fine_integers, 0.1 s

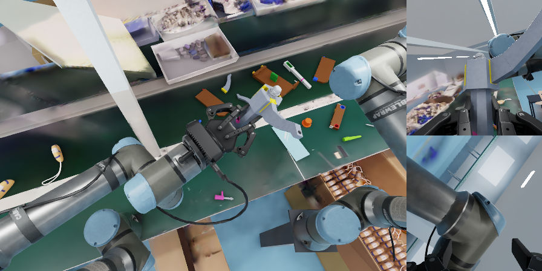R 55 -521 572, -86 -50 3, 33 -52 79, 88. L 206 -70 573, 58 -81 9, -78 -58 -23, 32. Camera -80 39 1008, 46 1 -89, -1 -100 -2
5497,-52092,57171,16719,-3202,-13248,8760,20586,-7010,57323,15117,-10167,18745,3160

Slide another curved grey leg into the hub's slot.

9452,-50115,51540,20366,-4592,-13207,8758,20593,-7004,57329,15129,-10178,18737,12
